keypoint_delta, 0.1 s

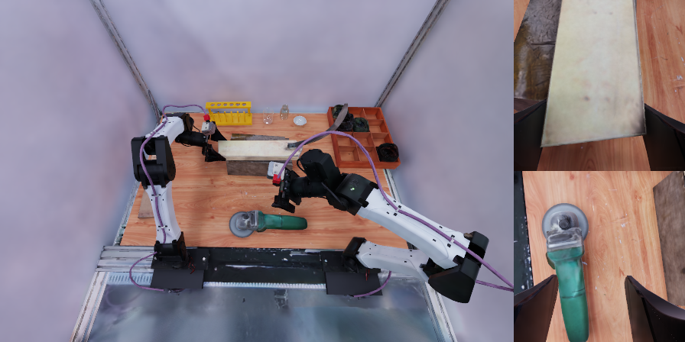R 49 628 283, -80 56 19, 16 -10 98, 65. L -150 741 543, 96 29 -2, -2 0 -100, 84. Camera 857, -1 86 51, 100 2 0

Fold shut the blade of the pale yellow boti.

R538527496497498527525518511 L500500500501500540499500459
